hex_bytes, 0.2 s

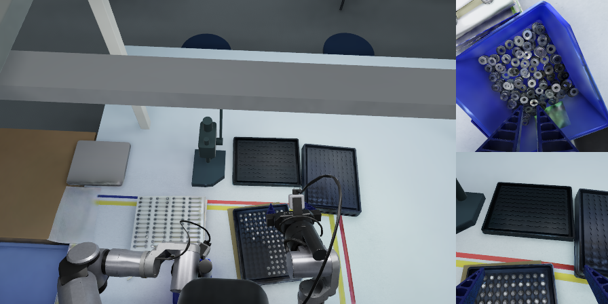R 211 1055 355, -8 59 80, 100 0 10, 103. L -103 1201 128, 0 100 0, 89 0 -45, 17. Camera 1280, 1 89 46, 100 -2 0

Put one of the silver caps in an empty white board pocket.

8008008008008008000007F980A84D7F77FB7FDD6F
